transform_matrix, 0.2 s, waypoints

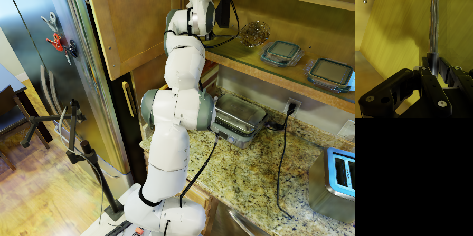R 742 324 556, 61 12 -78, -68 -43 -60, 17. Camera -203 -220 1051, 55 45 -70, 62 -78 -1
matrix: 0.406 -0.678 0.613 0.742 -0.896 -0.427 0.121 0.324 0.180 -0.598 -0.781 0.556; gripper: 0.017

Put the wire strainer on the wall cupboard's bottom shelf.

matrix: 0.415 -0.675 0.610 0.763 -0.892 -0.435 0.125 0.334 0.180 -0.596 -0.782 0.539; gripper: 0.000
